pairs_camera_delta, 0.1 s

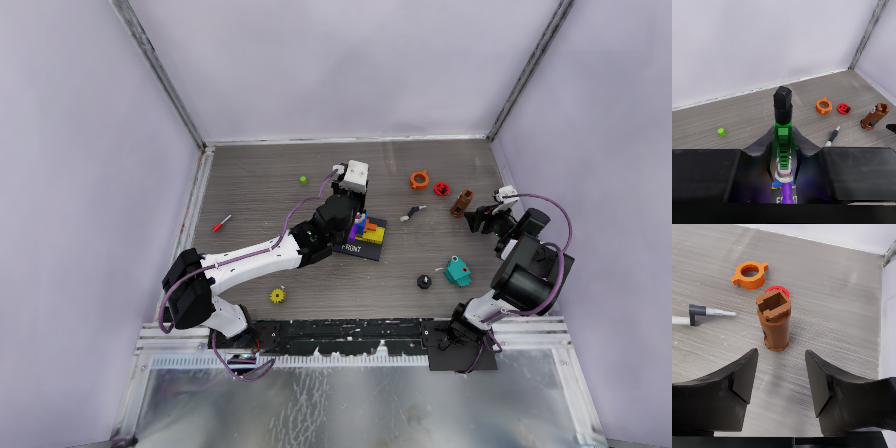R 443 -41 999, -31 -66 69, 94 -32 12, 59. L 56 -108 804, 30 -81 49, 95 26 -16, 16. Camera 956, -3 -49 -87

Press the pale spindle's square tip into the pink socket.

R: position x=-4 y=+1 z=+0 rotation rx=+0.0 ry=-1.1 rz=-0.6 grip=+1 | L: position x=+1 y=+1 z=+6 rotation rx=-0.5 ry=-0.2 rz=-1.2 grip=-16
